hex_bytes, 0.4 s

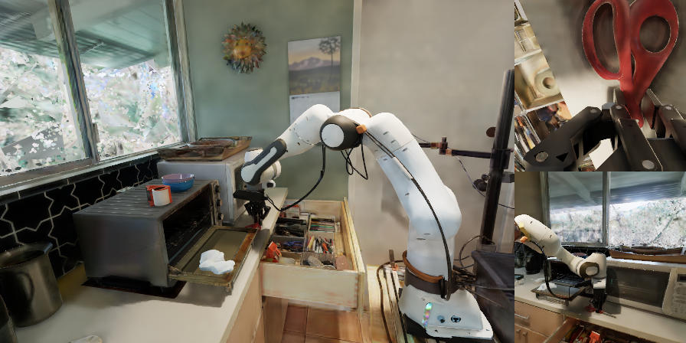R -22 513 1125, 0 100 0, -83 0 55, 24. Camera 757, -1 23 97, 100 5 0

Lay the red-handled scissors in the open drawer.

7D37CE7888068037FDFFE
